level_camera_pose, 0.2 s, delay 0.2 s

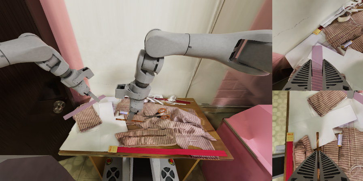R -38 462 389, -24 97 8, 9 -6 99, 2. L -258 452 543, 28 91 31, 73 1 -68, 35. Base. Camera 549, 0 58 81, 100 0 0
R490615347476597508509494599002 L435613386528591531573501432035 B500500500

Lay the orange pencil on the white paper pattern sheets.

R478615340475597507508495600000 L430618386526591532578500438031
